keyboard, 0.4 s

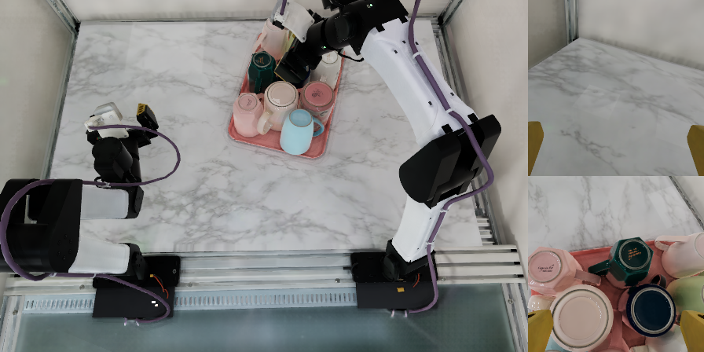R 55 579 477, -53 78 34, 42 -11 90, 83. L -343 695 391, -27 17 95, 95 -13 29, 93. Camera 810, 0 95 32, 100 0 0

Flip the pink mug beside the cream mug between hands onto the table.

R> a50 f55 s23 k4 q12 l1 x1
